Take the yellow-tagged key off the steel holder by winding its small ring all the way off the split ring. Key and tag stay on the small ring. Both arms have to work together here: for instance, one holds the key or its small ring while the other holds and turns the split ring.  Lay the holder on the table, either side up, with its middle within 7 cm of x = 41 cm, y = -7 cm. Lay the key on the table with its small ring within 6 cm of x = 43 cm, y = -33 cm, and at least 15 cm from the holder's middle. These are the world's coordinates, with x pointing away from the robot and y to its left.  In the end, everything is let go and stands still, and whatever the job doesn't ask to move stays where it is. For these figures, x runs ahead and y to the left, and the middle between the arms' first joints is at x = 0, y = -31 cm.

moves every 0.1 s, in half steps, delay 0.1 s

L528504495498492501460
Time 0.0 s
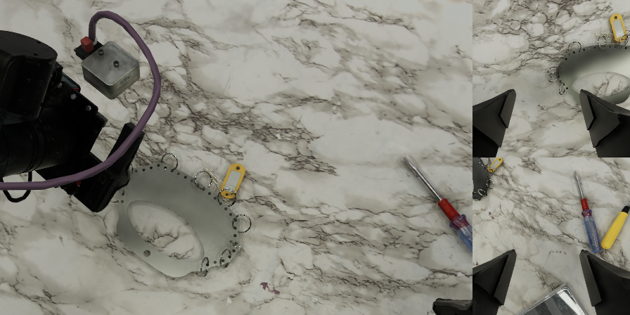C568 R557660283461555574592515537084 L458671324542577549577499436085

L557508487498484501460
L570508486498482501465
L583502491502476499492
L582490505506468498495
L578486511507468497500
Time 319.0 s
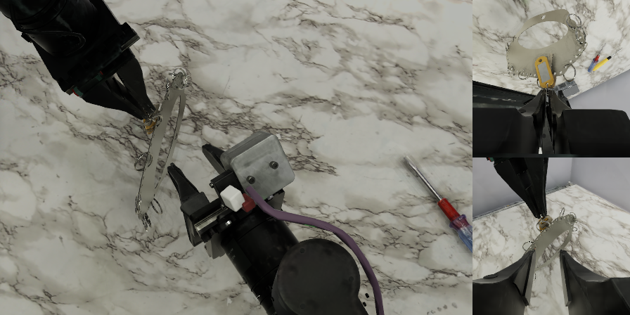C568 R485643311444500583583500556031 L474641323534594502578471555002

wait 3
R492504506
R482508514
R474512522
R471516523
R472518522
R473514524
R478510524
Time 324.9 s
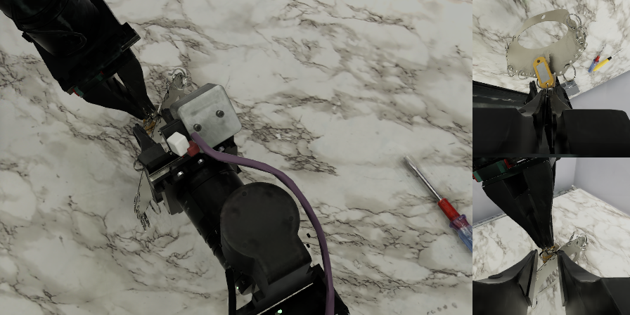C568 R475644321444501583583500556025 L474642324533594501579471555002

R502504499
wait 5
R500502500500500500492
R500502500500500500492
R500502500500500500493
R500502500500500500494
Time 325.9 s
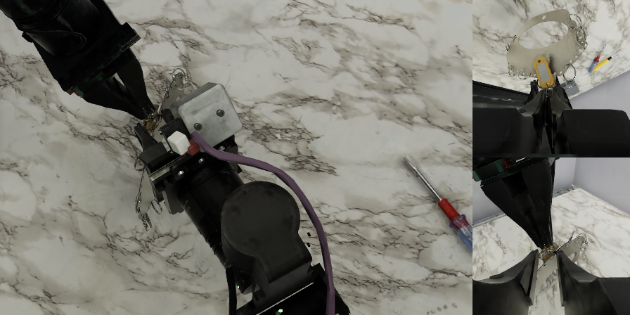C568 R475644321444501583583500556023 L474642324533594501579471555002

R500502500500500500494
R500502500500500500504
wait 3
R500502500494502507500
R502502499488504514500
R503502501484506518500
R504502500480508524500
R504502500478510524500
R504502500476510525500
R505502502474512526500
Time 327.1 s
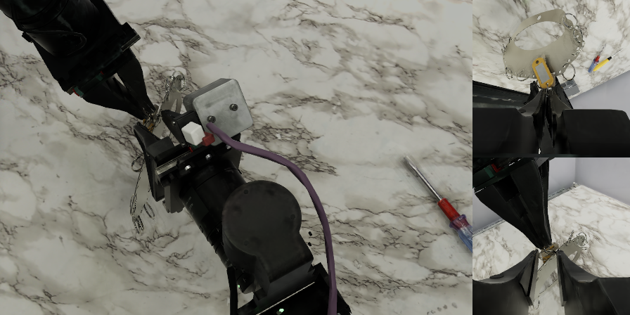C568 R475644321446501584583513554023 L474642324533594501579471555002

R505502502474512526500
R507504501474512526500
R507504501475512528500
R507504501475512528500
R507504501475512528500
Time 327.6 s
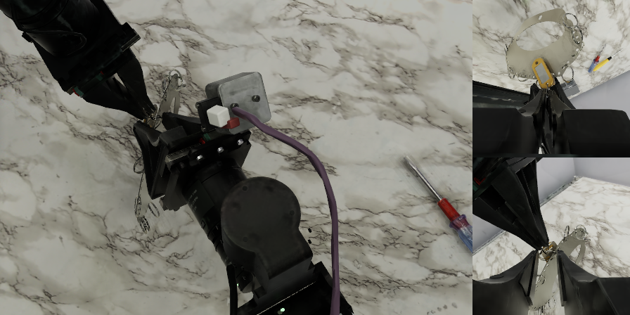C568 R475643321450504586582532546023 L474642324533594501579471555002

R509504501480510519500
R508506499484508513500
R509506496488506507500
R509506496492504506500
R508506494493504503500
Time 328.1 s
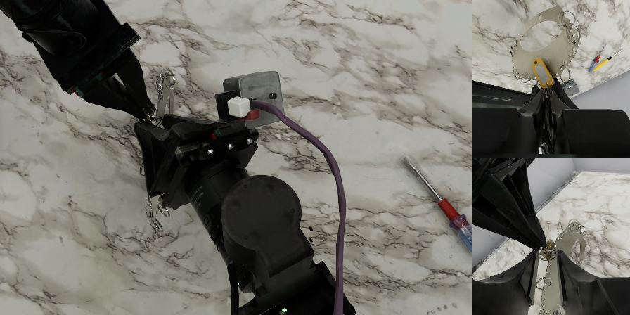C568 R476643321452505587581540543023 L474642324533594501579471555002

R508506492494504502500
R508506492494504502500
R508506492494504502500
R508506492494504502500
R508506492494504502500
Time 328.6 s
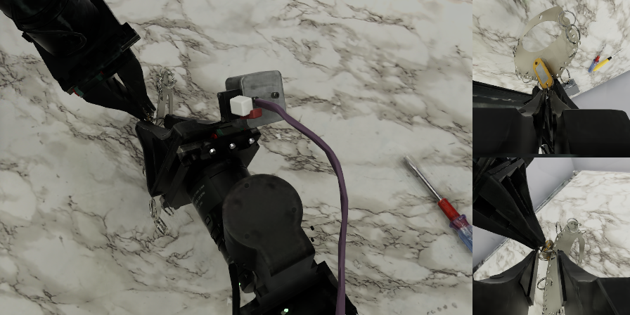C568 R476643321452506587581540542023 L474642324534594501578471555002

R508508492494504502500
R506508493
R503510497 L496502502
R502510499 L497504503
R502510499 L495502504
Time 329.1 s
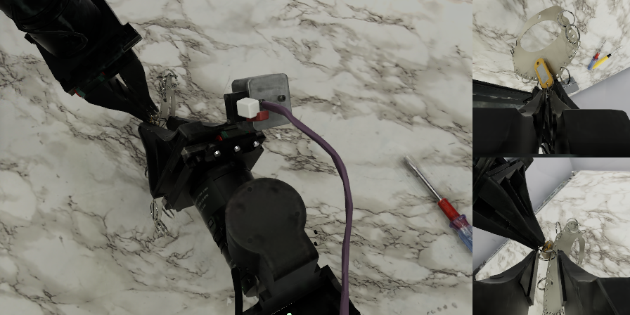C568 R477643321453506588581542540023 L475641323535594500578471555002

R502510499 L495504504
R500510500 L495502504
R500510500 L495502504
R502510499 L497502503
R502510499 L497502503
R502510499 L497502503
R500510500 L497502503
R502510499 L497502503
R502508499 L497502503
R503508497 L497502503
R504508494 L497502503
R506508493 L497502503
R508508492 L495502504
R506506493503500492500 L494502507
